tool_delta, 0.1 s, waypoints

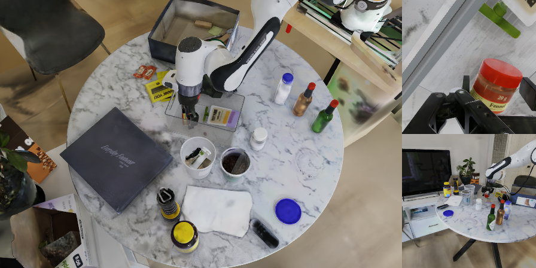R -53 1024 571, -6 98 -20, 37 -16 -92, 64. Camera 1049, 0 89 45, 100 0 0

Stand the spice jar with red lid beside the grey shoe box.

R500500500501500503499
